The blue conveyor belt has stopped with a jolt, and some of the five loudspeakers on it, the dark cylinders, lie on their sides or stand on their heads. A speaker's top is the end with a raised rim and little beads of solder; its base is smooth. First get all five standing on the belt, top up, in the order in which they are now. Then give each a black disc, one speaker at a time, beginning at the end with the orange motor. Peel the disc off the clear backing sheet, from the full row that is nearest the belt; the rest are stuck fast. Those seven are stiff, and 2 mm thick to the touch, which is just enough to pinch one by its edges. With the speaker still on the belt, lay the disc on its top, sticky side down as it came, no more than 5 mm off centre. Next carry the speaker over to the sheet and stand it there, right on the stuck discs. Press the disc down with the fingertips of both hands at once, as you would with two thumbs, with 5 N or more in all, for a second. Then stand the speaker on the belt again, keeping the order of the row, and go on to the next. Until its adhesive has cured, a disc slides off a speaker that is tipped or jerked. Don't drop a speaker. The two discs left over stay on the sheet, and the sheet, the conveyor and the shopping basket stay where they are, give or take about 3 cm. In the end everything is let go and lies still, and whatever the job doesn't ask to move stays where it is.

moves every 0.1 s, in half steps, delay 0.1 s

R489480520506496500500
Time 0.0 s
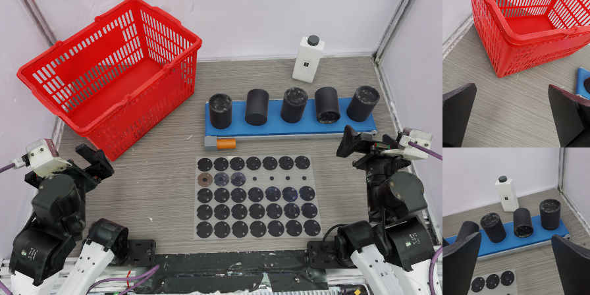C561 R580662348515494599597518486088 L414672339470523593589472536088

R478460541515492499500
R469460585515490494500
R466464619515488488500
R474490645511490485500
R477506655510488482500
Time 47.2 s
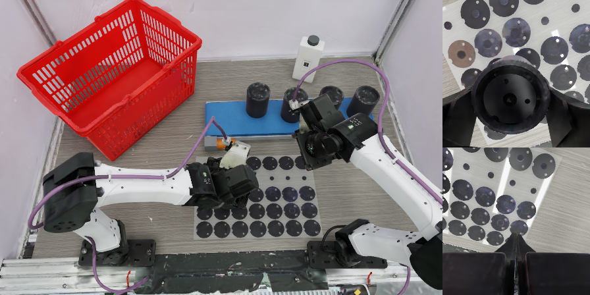C561 R552696347488591539594498534000 L500717339520577560594503465072

L500522500
L500520500
L500518500
L500518500
L500518500
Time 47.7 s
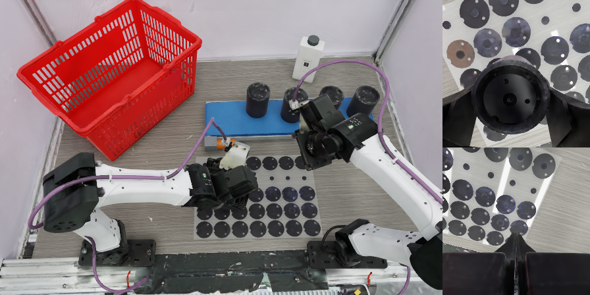C561 R552696347488591539594498534000 L500717339521577560594502465072

L500518500
L500514500
L500506500
hold
hold
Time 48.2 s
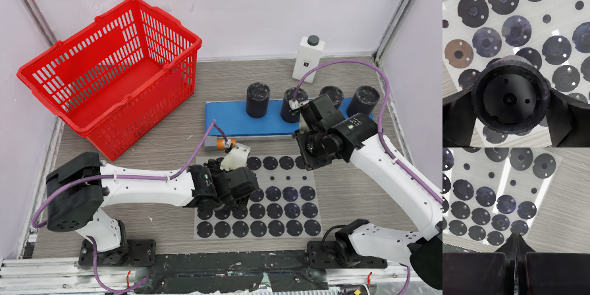C561 R552696347488591539594498534000 L500719340520578560594503465072

hold
L498502499499500502516
L498502499499500502516
L498502499499500502514
hold
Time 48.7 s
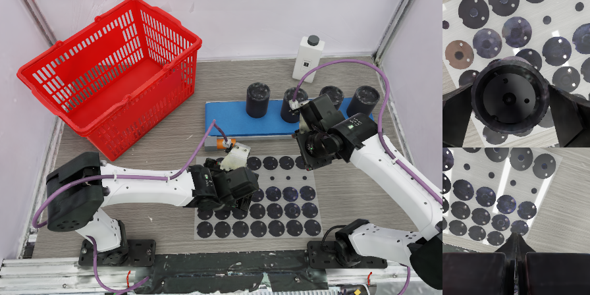C561 R552696347488591539594498534000 L500719340520577560594503465086

L499502497
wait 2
L491482495497502503500
L485464493496502507500
L491420489494504504500
L507376485492506497500
R469498504500502513500 L522372491482506473500
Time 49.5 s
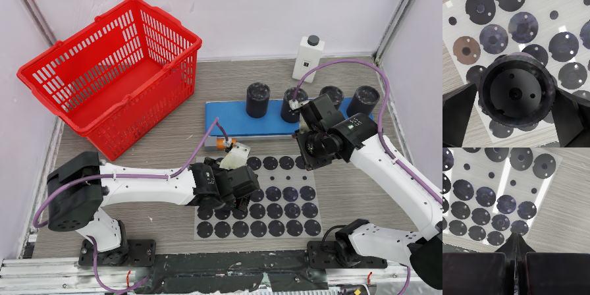C561 R552696347488591539594498534000 L499716339516579559593507465087

R438496509502504526500 L528390493472506452500
R385492503499506548500 L510440491462506445470
R340488499497508566500 L502472494455506445470
R311484491489510583500 L499490489452510443460
R300480487484514592500 L503490484452512442473
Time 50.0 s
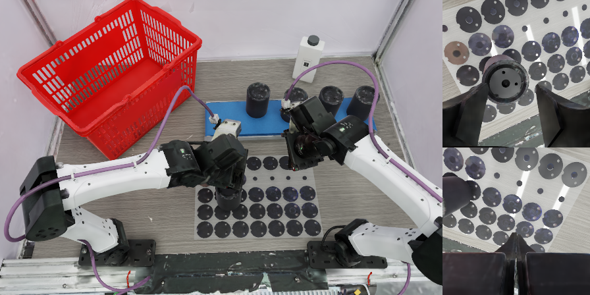C561 R539696346472589537593516532000 L500702342535580548593478469055

R310492486483516583500 L509486486456510443460
R323502487484516571500 L511484485464508444472
R368520485486510542500 L508498484475506462473
R410530484487508521500 L499514483482506477487
R447512495494506513500 L505504485490506486500
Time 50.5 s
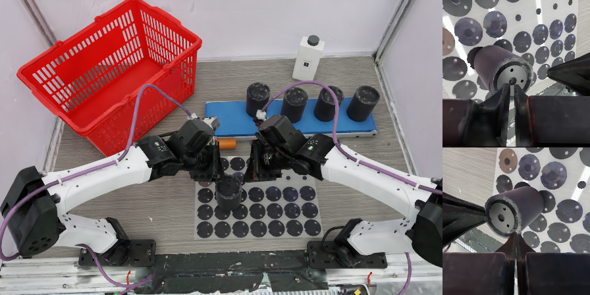C561 R512703340446579529584549522000 L496706342551580531586453480002

R470500502499504510500 L508494490496506488500
R481488506503504510500 L511486493498506487500
R483486507506502508500 L511486493499506489500
R485488506504502506500 L511486493499506489500
R488490504504500506500 L508488494499504489500
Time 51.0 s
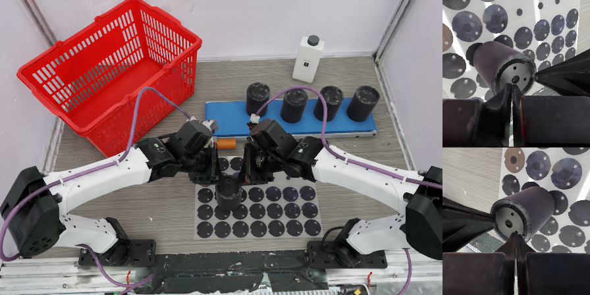C561 R508705340445579527584552518000 L496707341553580529585451481000

R489490502504500506500 L508488494499504491500
R493492502 L505490497500502494500
R496496501 L503492499
L502496501
hold
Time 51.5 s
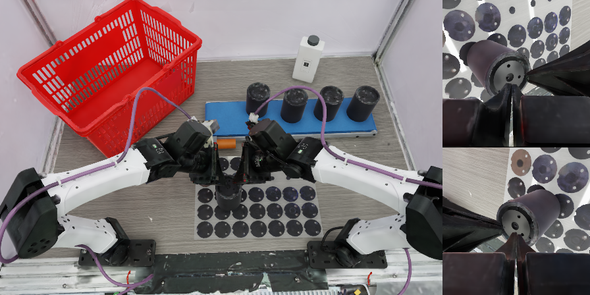C561 R506704340443577528582554519000 L497706340556578527583448480000

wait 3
R494506498497498497500 L497514501497500503500
R489516496496498494500 L499524504494500506500
R489524496492498491500 L499532504492500510500
R492532499491498489500 L499540502490500511500
R499530502491500489500 L496540499492502512500
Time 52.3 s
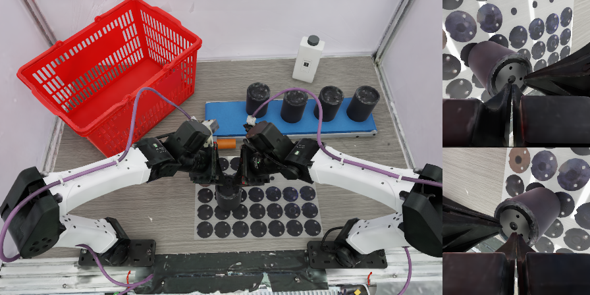C561 R506707339445579526583552519000 L497708341555579526583448481000

R503524503493502489500 L493536496492502512500
R509528499494502487500 L487536494494502513500
R516536497491502484500 L482540490492502516500
R516536497492500485500 L482536490493502515500
R516536497492500485500 L482536490493502515500
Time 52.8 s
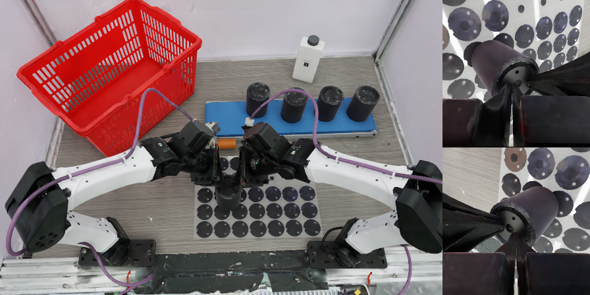C561 R505708339446580525584551518000 L497711341553581525585450482000

R516536497492500485500 L482536490493502515500
R516536497492500485500 L482536490493502515500
R516536497492500485500 L482536490493502515500
R516536497492500485500 L482536490493502515500
R516536497492500485500 L485534489494502513500
R516536497492500485500 L483534488493502515500
R516536497492500485500 L483534488495502515500
R516536497492500485500 L483534488495502515500
R516536497492500485500 L483534488495502515500
R516536497492500485500 L482534490495502515500
R516536497492500485500 L482534490495502515500
R516536497492500485500 L483534488495502515500
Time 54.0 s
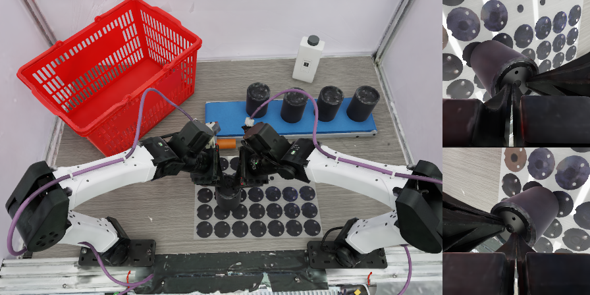C561 R505708339446580525584551518000 L497711341553581524585450483000

R516536497493500483500 L483534488495502515500
R516536497492500485500 L483534488495502515500
R516536497492500485500 L482534490495502515500
R516536497492500485500 L482534490495500515500
R516536497493500483500 L482534490495502515500
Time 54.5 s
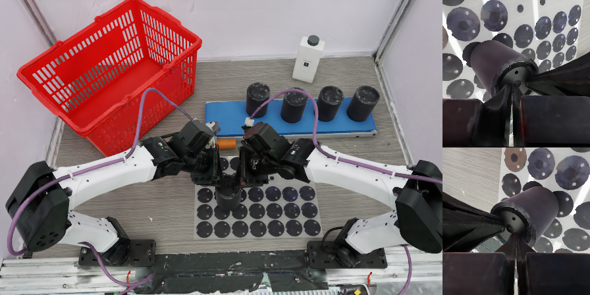C561 R505708339446580525584551518000 L497711341553581524585449483000

R516536497492500485500 L483534488495502515500
R516536497492500485500 L482534490495502515500
R516536497492500485500 L483534488495502515500
R516536497492500485500 L483534488495502515500
R497496503500500500500 L501496498501502498500
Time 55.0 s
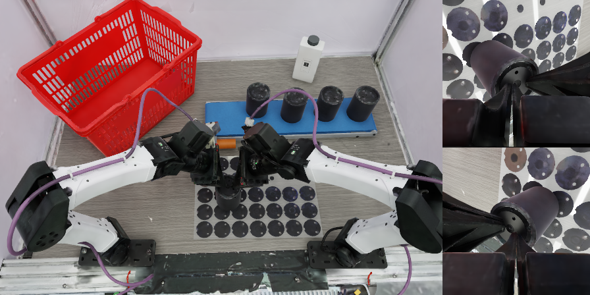C561 R505708339446580525584551518000 L497711341553581524585449483000

R480456510509498516500 L520458509508502484500
R487446506511498516500 L511446510514500484500
R496436499513498517500 L501436511518496485500
R525440494510496508500 L494438513525496496519
R552452490507496498500 L489448515530494512519
R602480499509494473500 L494470513540496537540
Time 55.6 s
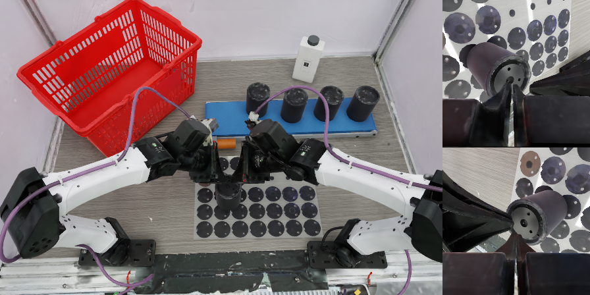C561 R505700339439573530580556522000 L496706342556578529583448481010

R642502510513492454500 L502474511553498556528
R668506521516488434500 L513470511561502563540
R678502529516486423500 L508472515564500568531
R676490528512484415500 L504490512553500556536
R680488525508484414500 L508502509544500544521
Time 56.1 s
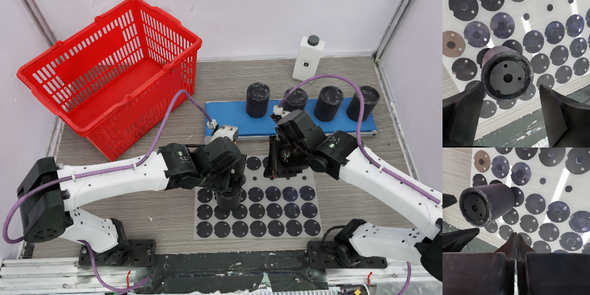C561 R529698343459583537591532527000 L500706339532583547593483466071

R650492513503486429500 L502496511532498525511
R618496506499488447500 L501482517521496511500
R575496498496488467500 L503464522517496499500
R543492498496490480500 L508458520514496496500
R522488499498492489500 L509460516512496496500
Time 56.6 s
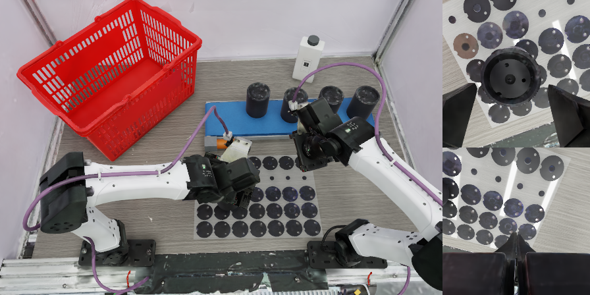C561 R550698347485591539595502531000 L499710337519581555593503463087

R513486500498496493500 L509460516512498496500
R510486501499498496500 L511466512510498495500
R510484501 L504480506505500497500
R509488503 L499488502
R506494500 L498494499
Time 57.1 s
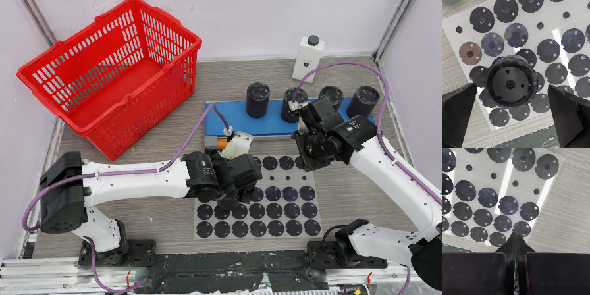C561 R551696347487591539594499534000 L501706340519578559594504465087

R505502497 L501494498
R501504498 L503494499
L503496499
hold
hold
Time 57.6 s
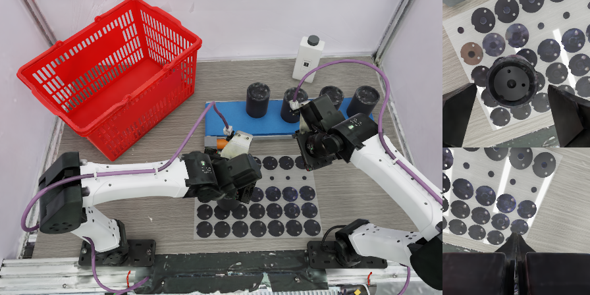C561 R552696346488592538594498534000 L500706340519578560593504465087

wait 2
L511510504502500494500
L520520509504500489500
L518534508503500491500
L507550504
L496560501
L492564499
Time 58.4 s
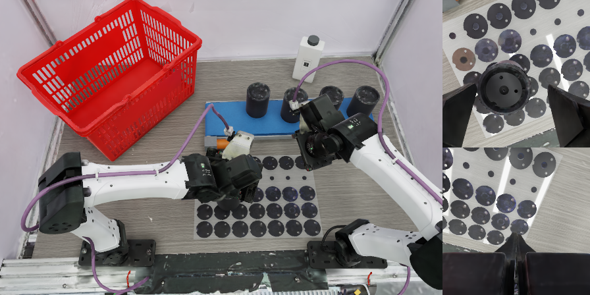C561 R552696346488592538594498534000 L503707341524576561593500464087

L492562499498500506500
L490564499497500508500
L484572492492500510500
L477580488491500514500
L474580483487500514500
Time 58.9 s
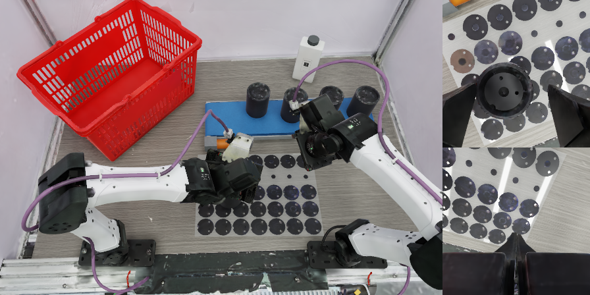C561 R552696346488592538594498534000 L504709342525572564593499464087

L471578480486500516500
L470580477483500518489
L470580477483500518489
L470580475482500517492
L474578472480502516500
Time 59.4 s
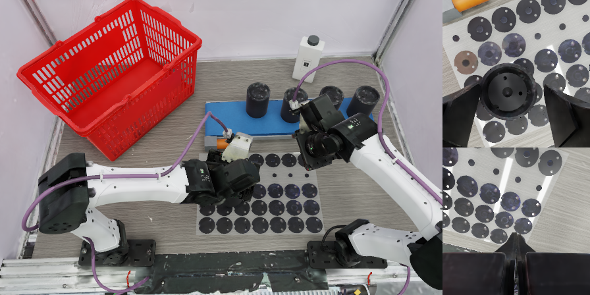C561 R552696347488592538594498534000 L503709344525570567594500465077

L475578473480502516500
L475578473480502516500
L475576473480502516484
L475576473480502516484
L476576471478502514488
L479576468478502514500
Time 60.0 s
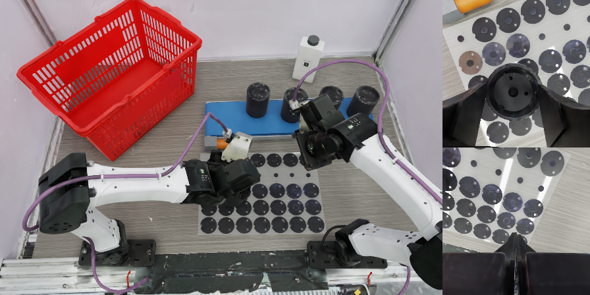C561 R552696347488592538594498534000 L503709344524570568594501466062

L477576467477502513500
L477576467476504515500
L475564466477504513500
L472552465477504511500
L472524471477506513500
L474496476477508513500
L482476517477510511500
L489458558482510509500
